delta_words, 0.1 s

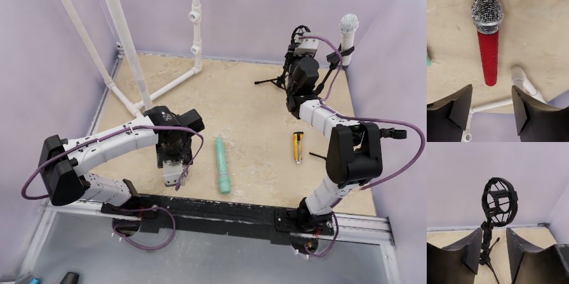R 313 595 668, 22 -7 97, 97 -12 -23, 35. L -119 736 357, -3 100 8, -99 -2 -17, 56. Camera 869, 2 89 46, 100 -2 0

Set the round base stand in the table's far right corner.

R right 34 down 30 near 56 ccw 6 tipleft 3 open 9 L right 0 tipaway 0 open 1
